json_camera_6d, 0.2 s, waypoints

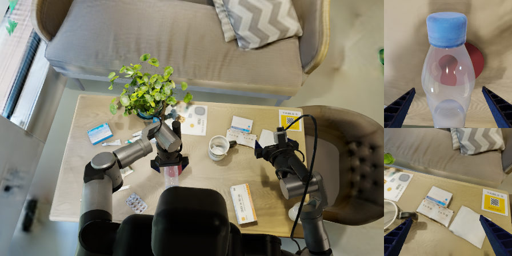R 312 44 1141, -16 -53 83, 98 -21 6, 103. L -98 195 1311, 1 56 83, 99 -9 4, 103. Camera 1334, 1 -35 -94
{"right": {"position": [0.312, 0.044, 1.141], "rotation": [-0.138, -0.821, -0.554, 0.977, -0.206, 0.061], "gripper": 0.103}, "left": {"position": [-0.098, 0.195, 1.311], "rotation": [-0.100, -0.824, 0.558, 0.995, -0.091, 0.045], "gripper": 0.103}}

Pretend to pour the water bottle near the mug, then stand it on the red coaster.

{"right": {"position": [0.312, 0.044, 1.142], "rotation": [-0.139, -0.821, -0.554, 0.976, -0.207, 0.062], "gripper": 0.103}, "left": {"position": [-0.099, 0.198, 1.313], "rotation": [-0.091, -0.816, 0.571, 0.996, -0.084, 0.039], "gripper": 0.103}}
